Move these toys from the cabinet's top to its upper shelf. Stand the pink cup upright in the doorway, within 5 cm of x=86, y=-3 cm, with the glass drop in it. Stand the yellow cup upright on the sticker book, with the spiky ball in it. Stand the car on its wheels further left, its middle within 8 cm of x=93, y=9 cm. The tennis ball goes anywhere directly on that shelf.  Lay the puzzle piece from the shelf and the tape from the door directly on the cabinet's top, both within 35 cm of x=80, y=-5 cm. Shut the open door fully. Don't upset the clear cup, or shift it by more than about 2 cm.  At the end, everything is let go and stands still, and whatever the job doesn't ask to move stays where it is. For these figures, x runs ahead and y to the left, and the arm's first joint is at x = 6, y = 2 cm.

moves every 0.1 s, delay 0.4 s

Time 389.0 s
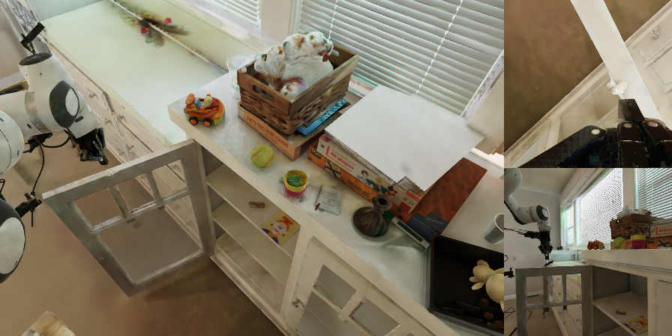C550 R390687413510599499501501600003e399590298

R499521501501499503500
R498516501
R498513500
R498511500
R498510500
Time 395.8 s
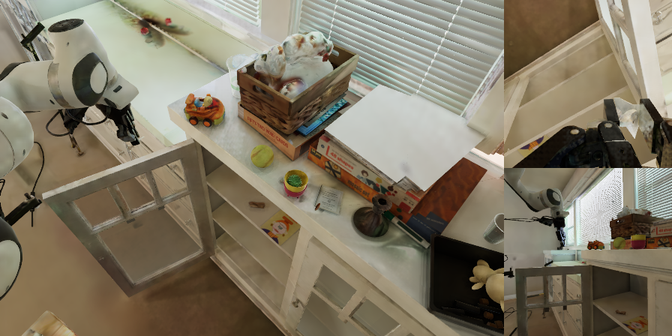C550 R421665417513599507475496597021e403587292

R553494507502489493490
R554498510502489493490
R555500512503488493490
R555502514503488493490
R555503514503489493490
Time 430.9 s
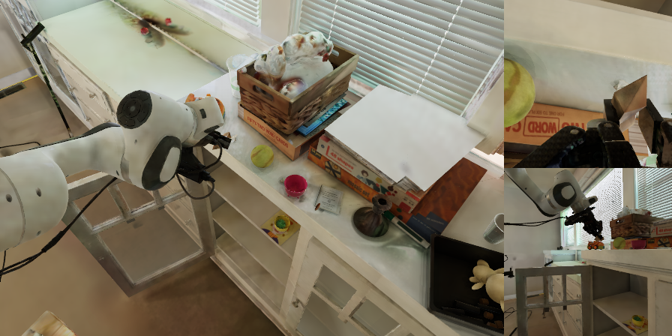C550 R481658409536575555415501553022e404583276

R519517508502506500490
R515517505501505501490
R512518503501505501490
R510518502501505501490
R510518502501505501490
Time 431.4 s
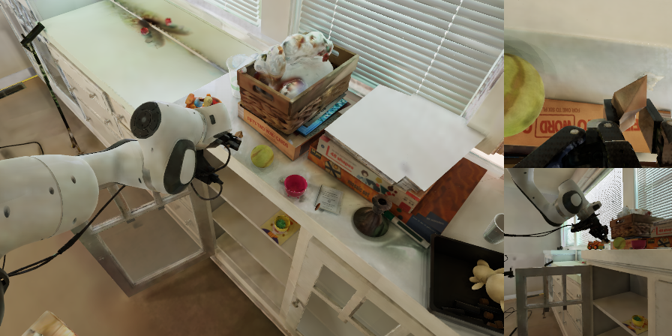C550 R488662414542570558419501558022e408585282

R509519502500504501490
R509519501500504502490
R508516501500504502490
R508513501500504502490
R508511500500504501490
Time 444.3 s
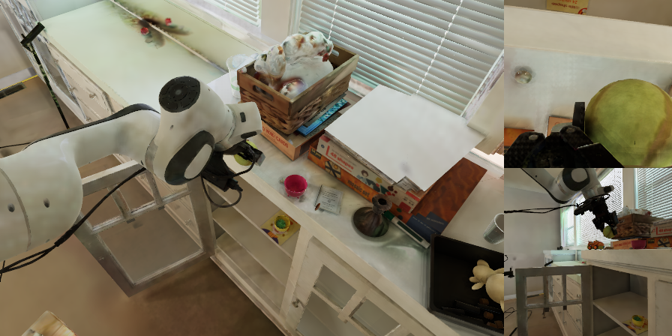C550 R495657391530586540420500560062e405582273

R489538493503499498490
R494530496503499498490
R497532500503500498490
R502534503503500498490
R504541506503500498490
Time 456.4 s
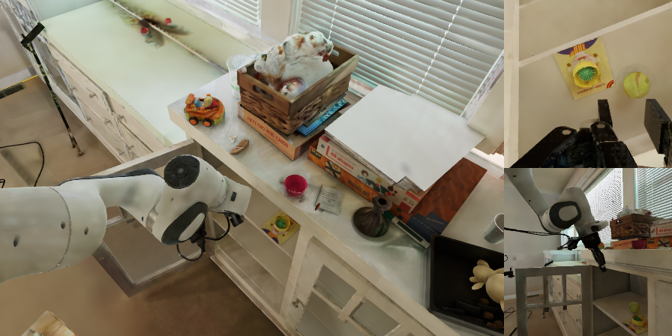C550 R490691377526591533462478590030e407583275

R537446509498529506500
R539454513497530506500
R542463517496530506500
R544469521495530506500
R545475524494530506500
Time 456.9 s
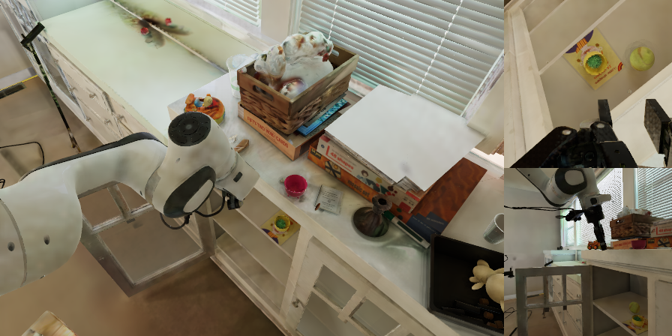C550 R493668375520594528495472596030e406582268

R546478526493530506500
R546481528493530506500
R547483529493530506500
R546486529493528505500
R543488528493525504500
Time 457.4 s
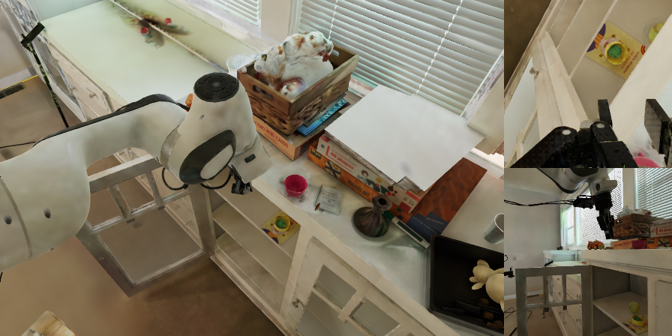C550 R500660375514598516530480593030e409584277

R539490527493522502500
R532492524494516499500
R529493523495513498500
R525493521496512498500
R525492520496513499500
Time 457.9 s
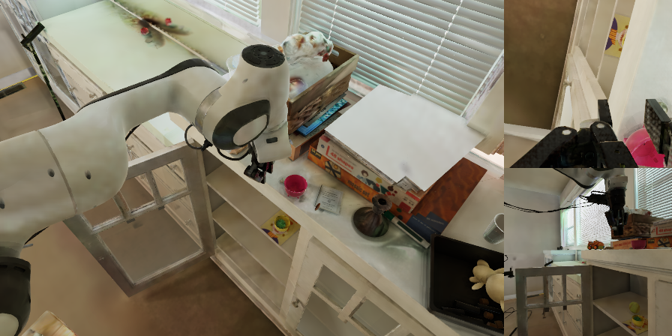C550 R509658378503600507557493582030e416591292

R525493519496513499500
R525494519496513499500
R523496519496512498500
R520497519496509496500
R516498518497507495500
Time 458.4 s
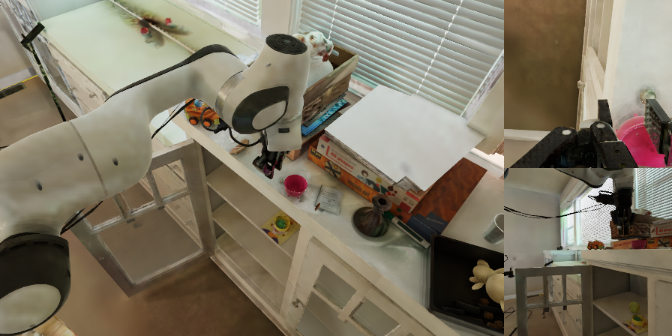C550 R514657380499600502567499575030e423597300

R513498516497505495500
R511497515498504495500
R511496513498504496500
R511496513499503495500
R509494512500502495500
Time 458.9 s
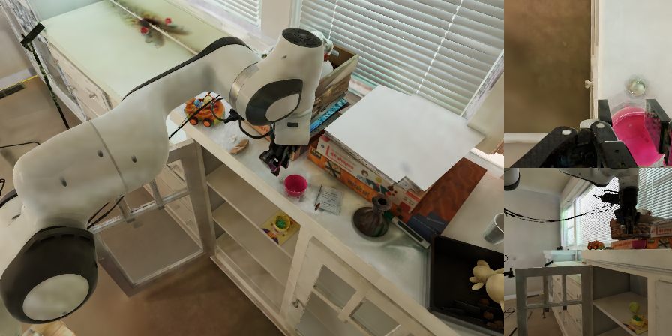C550 R517657381497600500571502570030e427603305

R507490510501500496500
R504487508501500497500
R502488504
R500492501
R500498499
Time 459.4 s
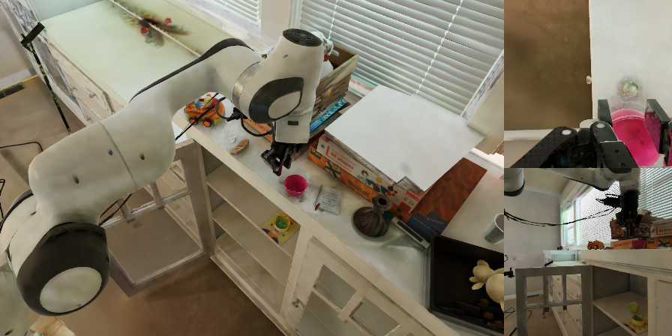C550 R519659384499600497574503567030e429606307

R500501498
R499503498
R499502499
R498502500
R498501500
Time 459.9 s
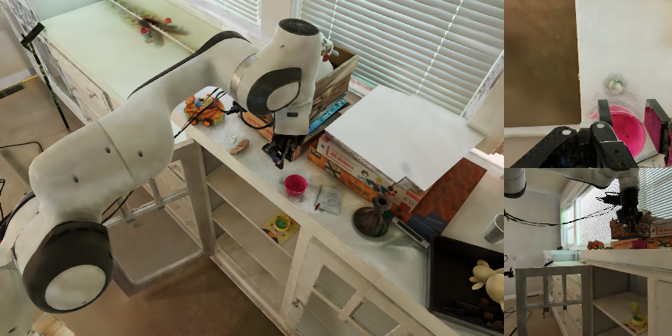C550 R520655385501600498574500567030e430607308

R498500500
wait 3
R498514501
R498525501
R499528502
R500529502
R500525502
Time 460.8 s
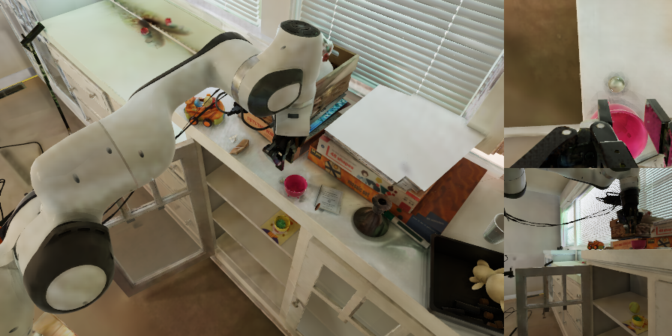C550 R520656384501600498574501567030e430608308

R500521502502498498500
R499515501502498498500
R499511500502498498500
R498508499502498498500
R498507499502498498500
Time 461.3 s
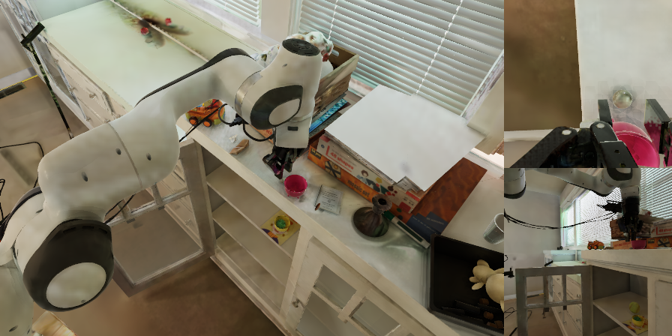C550 R520667385499600497575503566030e429607309

R498507499502498498500
R498505499
R499506499
R499506499
R499504499
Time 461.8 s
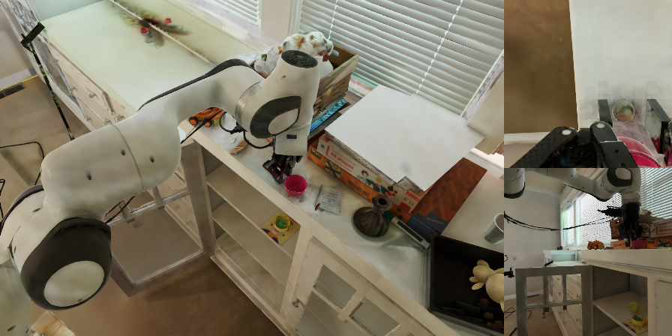C550 R520671385499600498575502566030e428607309

R499502499
R499502499
R499502499
R499502499
R498502499
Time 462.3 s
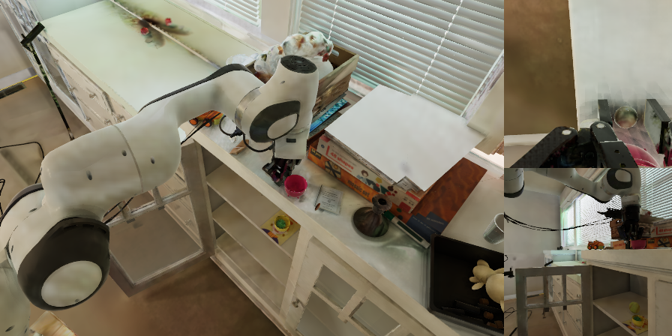C550 R520673385500600498575502566030e428606309

R498502499
R499502499
R499502498
R500502499
R500502499
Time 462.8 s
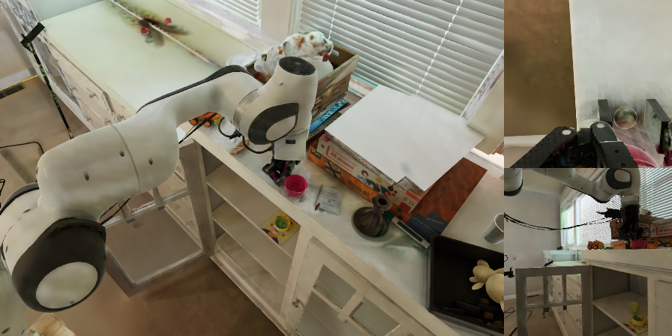C550 R520673385501600500574499567030e427605308

R501502499
R501502499
R501503499
R501504499
R501504499
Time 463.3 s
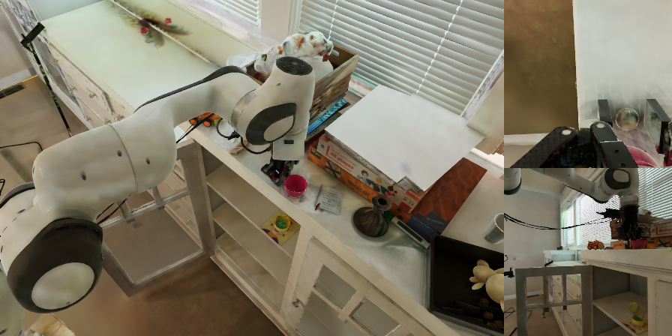C550 R519673385501600500574499568030e426604307

R501505499
R501505499
R501505499
R501505499499501501470
R501505499499501501470
R501505499499501500472
R502505500499501500482
R500500500500500500484
R500500500500500500484
R500500500500500500484
hold
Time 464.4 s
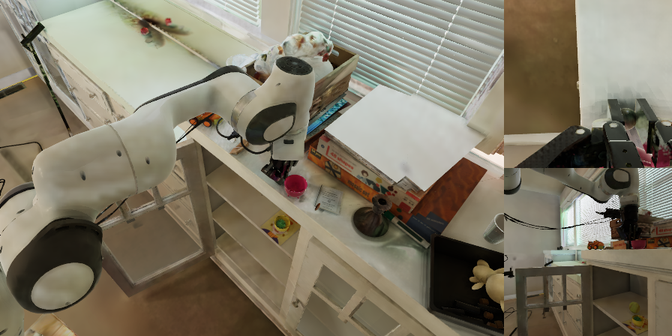C550 R519673385501600499574500568016e426604307

R500490500
R500479500
R500462500
R500445500
R502448502
R504458502
R504473502
R503482502
R502485503
R503486504
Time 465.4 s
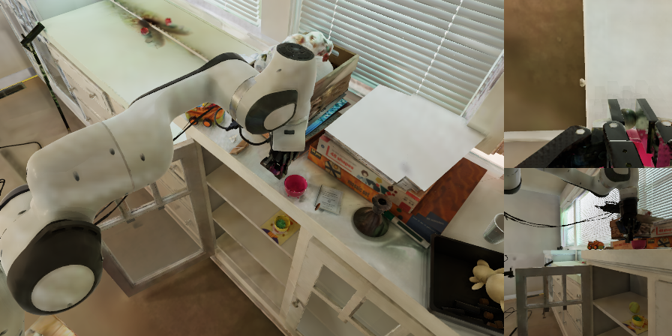C550 R518664384500600499573500568016e427604307

R503488505
R503491505
R502495504
R501499502
hold
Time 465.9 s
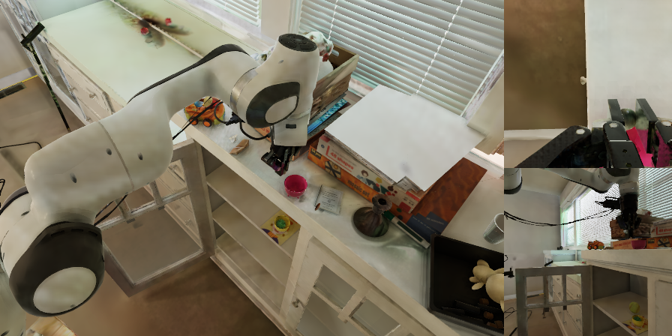C550 R519660384500600499573501568016e428605307

hold
hold
hold
hold
R499498499501496499490
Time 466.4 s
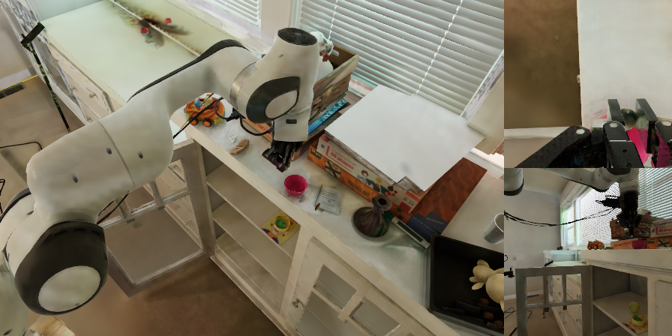C550 R519659385501600499573500568016e428605307

R499498498500493497490
R500496495500486495490
R500495493500479492490
R499494490500475490490
R495494488500472490490
R493495487500471490490
R491496486500471490490
R491497485500471490490
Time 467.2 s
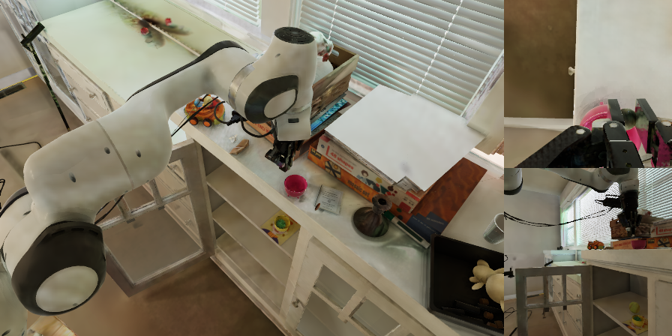C550 R522658385508600499563496577016e427603306

R490498485500470490490
R490499485500470490490
R489499485500470490490
R489499485500469490490
R489498485500469490490
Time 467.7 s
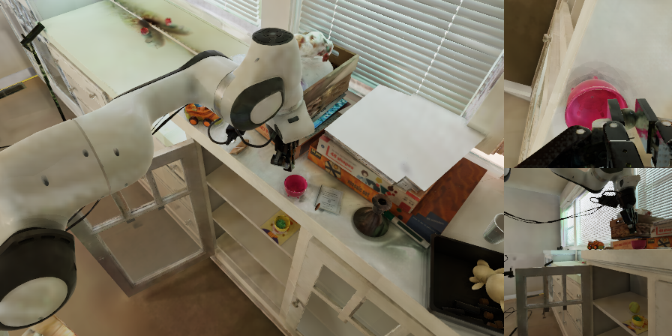C550 R523655382520598502535490593016e421596299

R489498486500469489490
R489498486500470489490
R489498486500470489490
R489498486499470489490
R489497486499469489490
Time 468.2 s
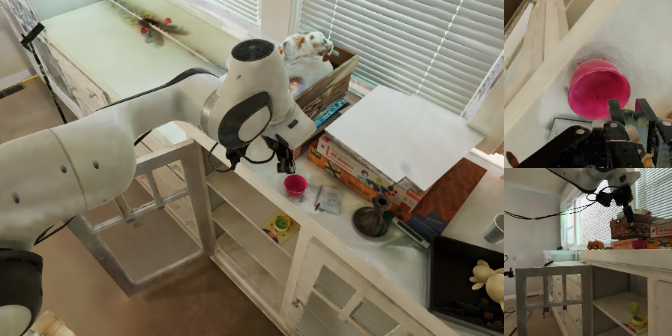C550 R524653379530595510502489599016e416590290

R489497486499469488490
R490497486500469488490
R491497486500470488490
R492497485500470488490
R491496486500470489490
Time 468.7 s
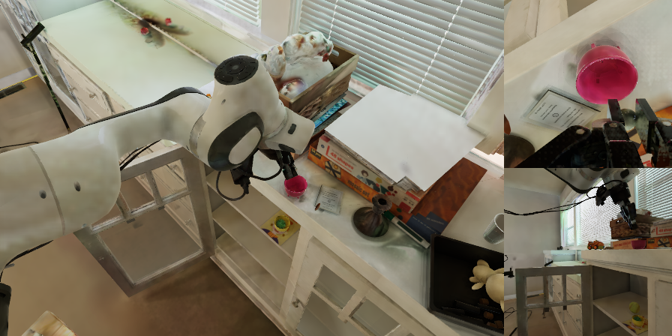C550 R523652377537591521468491594016e412586282

R490498489501477492490
R490499492501485495490
R491501494501491497490
R493502497501494498490
R494502498502495498490
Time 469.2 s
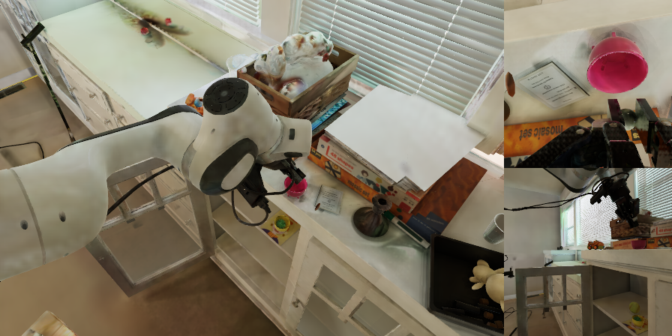C550 R523650373540586531439499580016e410583275

R494501498502496498490
R494501498502497499490
R495500498
R496499499
R498499500
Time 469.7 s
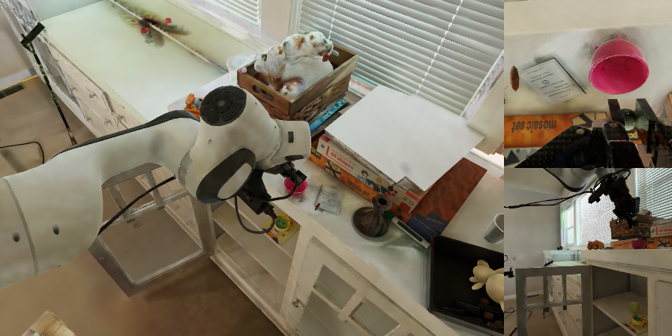C550 R522650372540585534435500576016e409583272

hold
hold
R502501502
R502501501
R503501501
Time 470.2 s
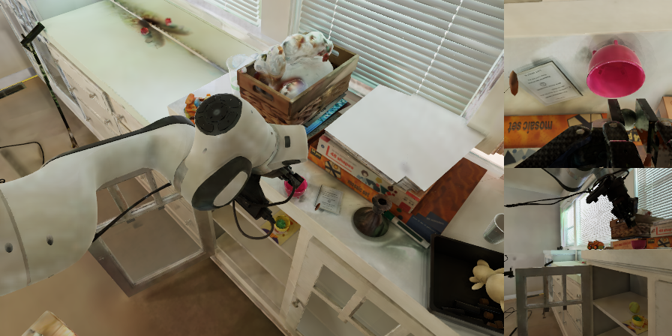C550 R521650371539585536434499575016e408582270

R503501500
R502500501
R502500501
R502500501
R502500501
R508508506
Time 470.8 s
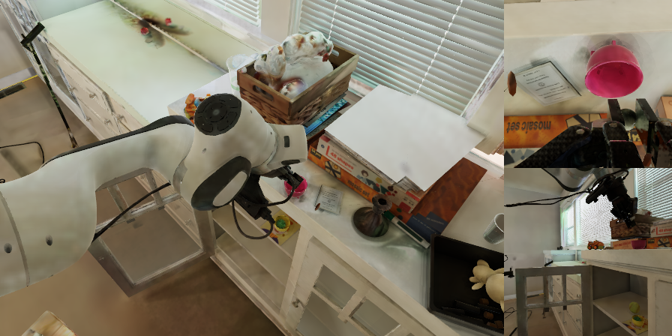C550 R521650371539585536434499575016e408582271

R513516511
R518523515
R521527518
R519527515
R516526512
R512523507
R509520503
R506512501
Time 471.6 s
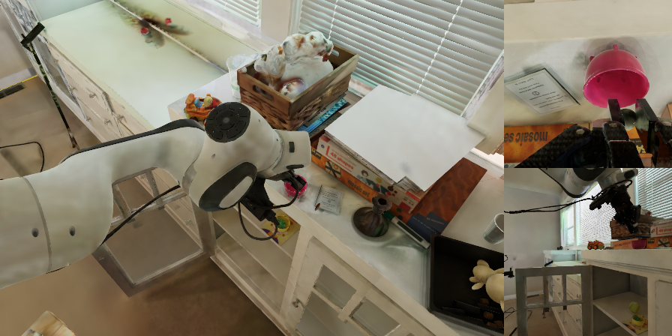C550 R524658375539585536434498575016e411584276

R505506499
R503501498
R503499497
R502499497
R502499497
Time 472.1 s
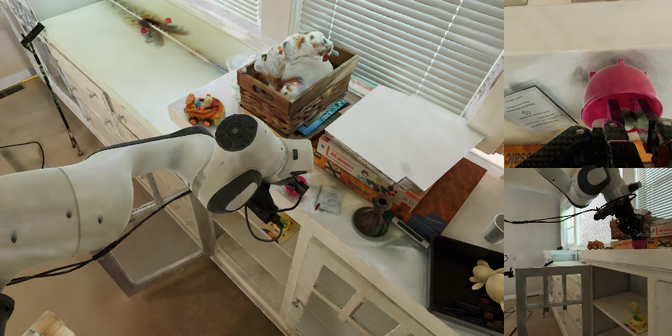C550 R526666378539585535434499575016e413586282

R502499498499499500514
R500499500499499500507
R499499501499499500507
R498499502
R499499501
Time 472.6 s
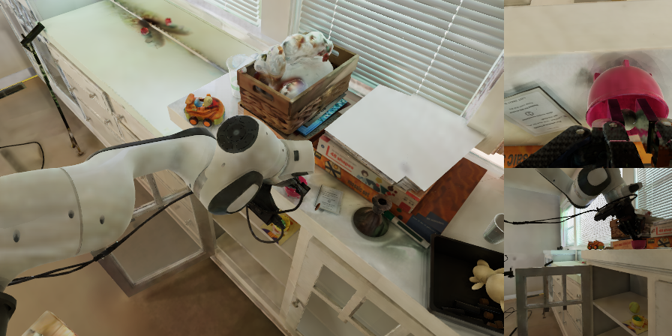C550 R527666377540585535434500575016e413586282

hold
hold
hold
R500501498
hold
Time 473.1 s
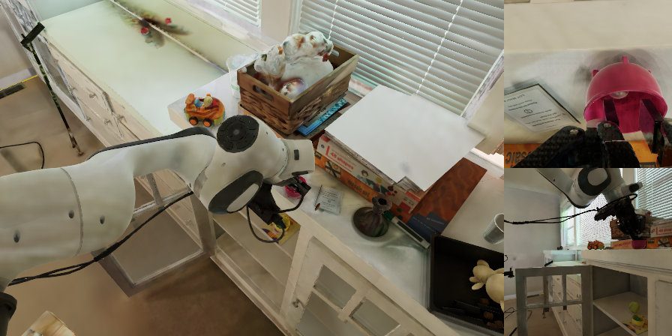C550 R527665378540585536433500575022e413586282

R500490499
R500480499
R497472496
R492468492
R488474489
R487482489
R486490490
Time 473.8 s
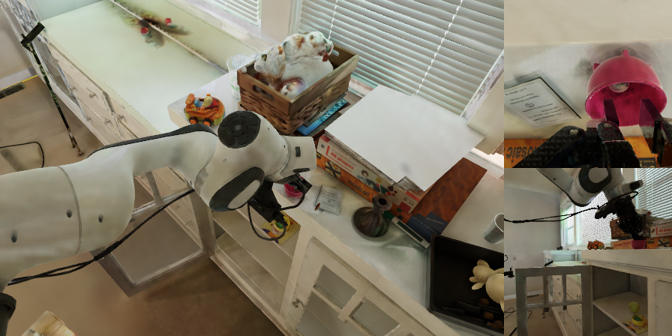C550 R528662378539585535433501574022e413586281

R486496491501502501500
R485500491501502501500
R484500490501502502500
R485500491502502502500
R487500493502502502540
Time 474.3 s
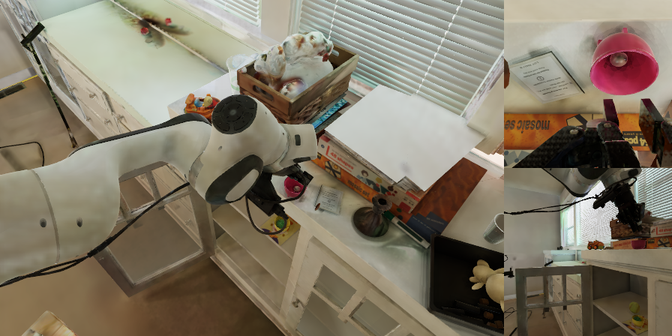C550 R526654375540585535432502573022e411584277

R489501494502502501540
R490502495501502501540
R491503496501502501540
R491503497501502501537
R492502498501502501529
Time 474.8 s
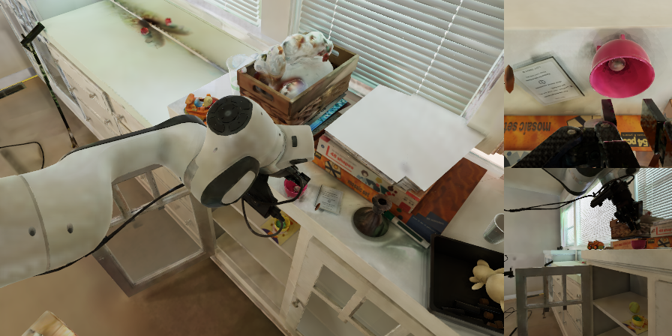C550 R524653373539585535432501573034e410583274

R494500498501501500520
R497499500501501500512
hold
R501499502
R502500502
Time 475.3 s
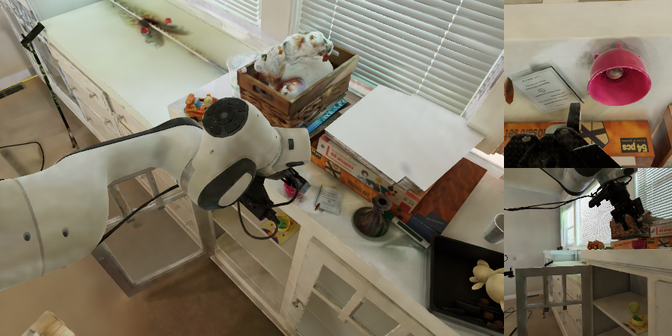C550 R522654372539585534433500575077e409583273

R503500501
R503500501
R503501501
R503501501
R503501500
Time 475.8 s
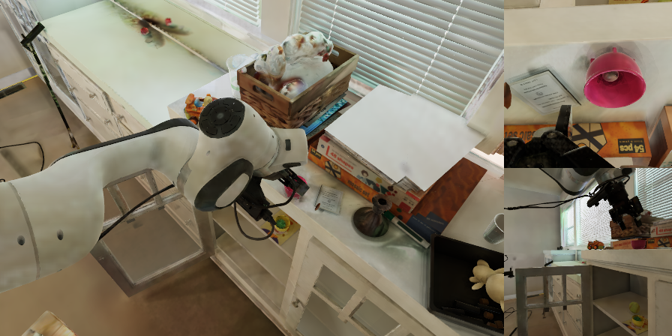C550 R521654372539585535434500575080e409583272

R502501501
R502501501
R502501501
R501501501
hold
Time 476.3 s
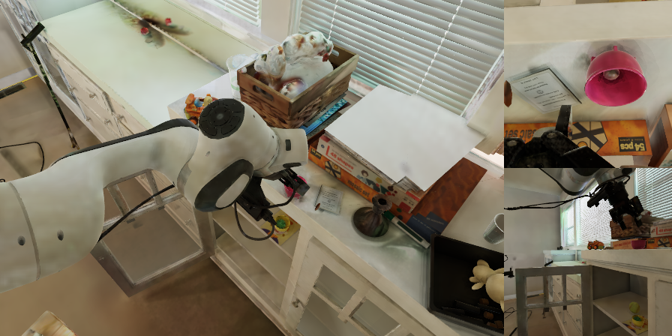C550 R521654372539585535434500575080e409583272

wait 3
R502504501503500496500
R503509502506500493500
R504520503509500490500
R503528502511500488500
R506532504510500490500
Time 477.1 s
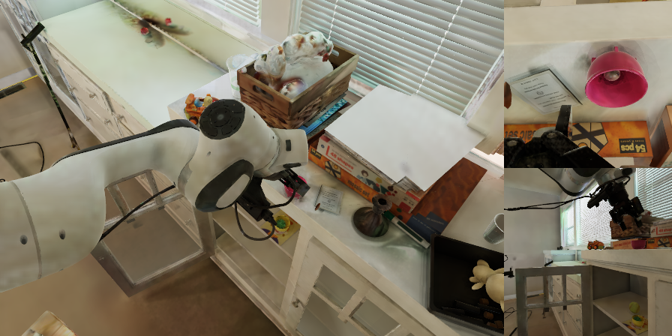C550 R522654373540584536434500575080e409583272

R508533506508500492500
R511529508505500495500
R513524510502499497500
R510515508
R506507506
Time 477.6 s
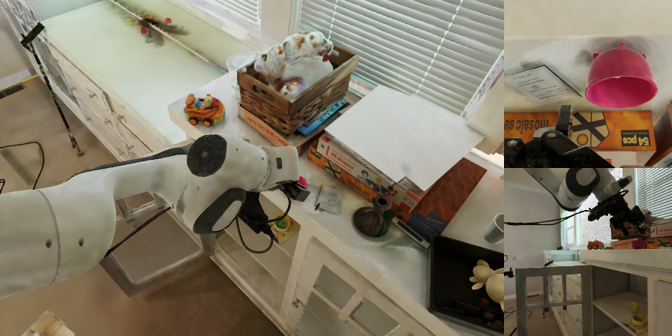C550 R525662376551573545434500575080e410583275

R505500503
R504497501
R504497501
R503498500
R503499500500499501460
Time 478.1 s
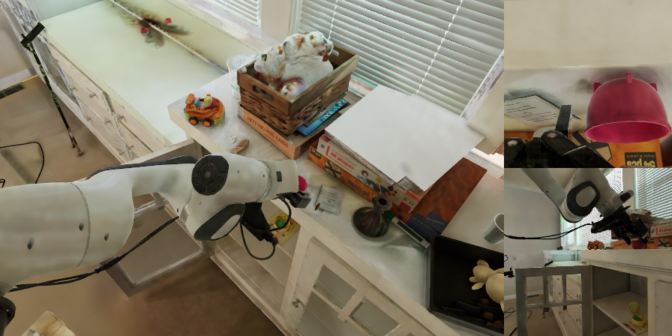C550 R527669378553571546434501575080e412585281

R502500500500500501460
R501501500500500501460
R500502500500500501460
R499502500499500501460
R499502500499500501460
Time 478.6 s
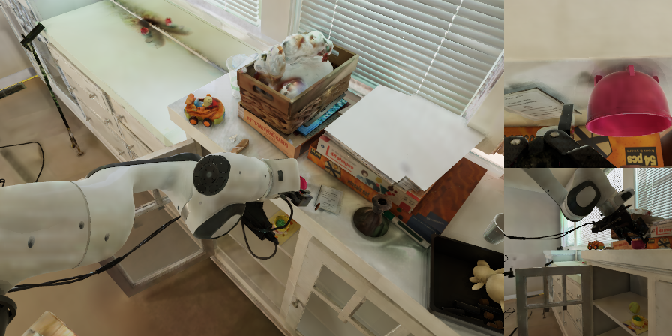C550 R528667378553570547434500575068e413585281

R499502500499500501460
R499502499499500501460
R499502499
R499502499
R499502499
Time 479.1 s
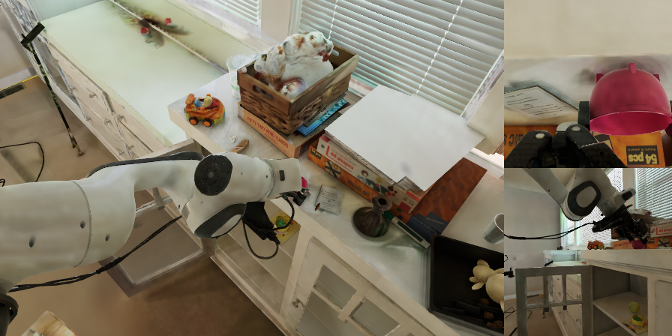C550 R529667378553571547434500575056e413585281

R499502499
R499495499
R499488499
R499477499
R499466499
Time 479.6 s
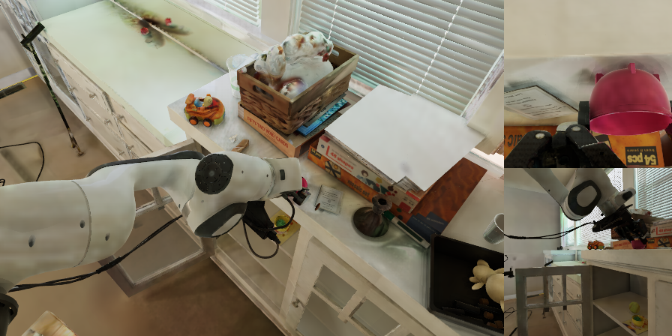C550 R528667378553571547433500574056e413585281

R497468499
R496474500
R495484500
R495490501
R495492501
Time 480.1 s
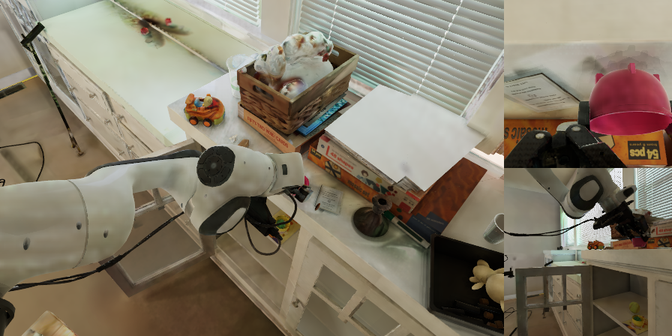C550 R529663378552572545433502575056e413585280

R496492501
R496492501
R497494500
R498496499
R498499498
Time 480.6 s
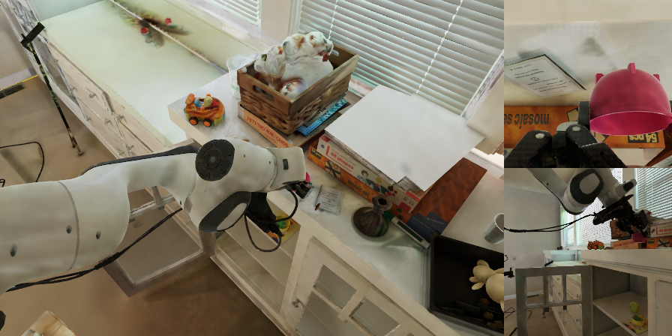C550 R529660378552572546434501575056e412584278

R498502498
R498503499
R498503499
hold
hold
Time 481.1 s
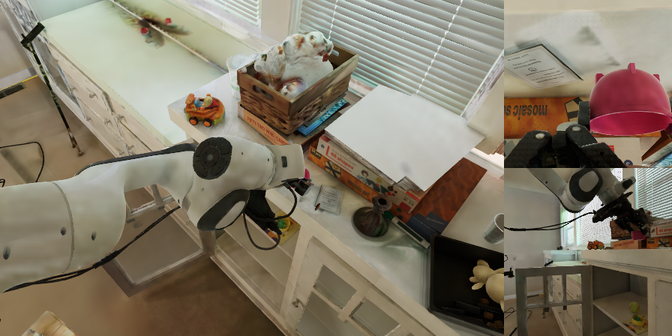C550 R529658378553571547434500575056e411584277

hold
hold
hold
hold
R486500497498499502490
